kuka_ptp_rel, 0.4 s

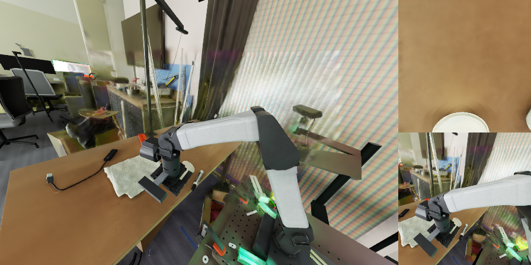R joints 26 122 98 -61 15 -77, 412 105 49, 19 -19 -96, 96 23 14, 74. Camera 139 353 438, 56 -71 -43, -75 -65 12

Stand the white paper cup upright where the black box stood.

PTP_REL {A1 -0.51, A2 -0.39, A3 4.24, A4 -1.91, A5 -2.12, A6 14.91}
GRIP(73.9)
